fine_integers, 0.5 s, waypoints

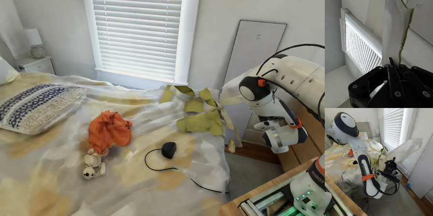R 521 -266 215, 81 -12 57, 36 -66 -66, 6. Camera -68 646 712, 75 -35 -56, -40 -91 4
52134,-26619,21463,-10402,6206,-21365,557

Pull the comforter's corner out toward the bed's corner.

53084,-29021,18719,-10012,10637,-18717,0
